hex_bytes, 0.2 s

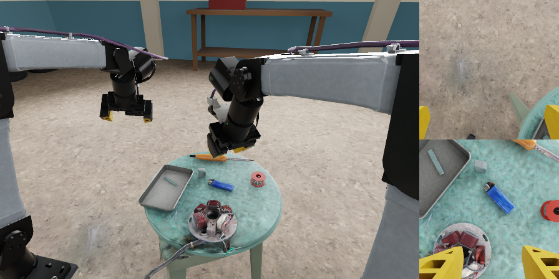R 42 332 475, -17 91 38, 91 0 40, 44. L -255 328 649, -22 86 47, 97 15 19, 92. Camera 513, 0 53 85, 100 0 0

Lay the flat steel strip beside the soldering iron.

91762DA128C9805663A128627457E07FC7CD81F000
